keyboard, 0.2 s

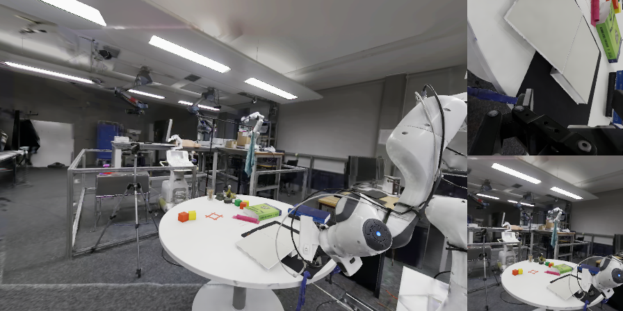R 316 390 664, -12 60 79, 22 -76 61, 88. Camera 548, 1 7 100, 100 -8 0

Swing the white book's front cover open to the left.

-
